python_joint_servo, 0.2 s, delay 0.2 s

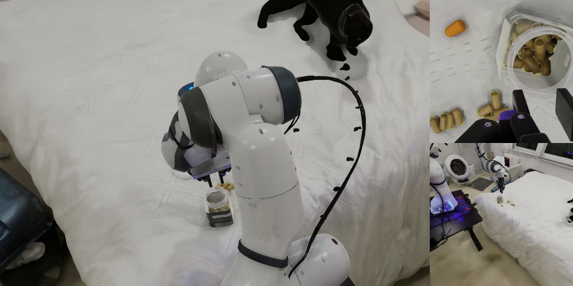R joints 5 25 -14 -127 -11 153 10, 549 -113 147, 2 -19 -98, 15 97 -18, 27. Camera -607 420 1454, 67 -31 -68, -42 -91 0
arm.servo_j([0.085, 0.442, -0.244, -2.217, -0.189, 2.674, 0.175])
arm.gripper.move(0.027)

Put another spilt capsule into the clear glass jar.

arm.servo_j([-0.116, 0.602, -0.133, -1.911, 0.020, 2.443, -0.035])
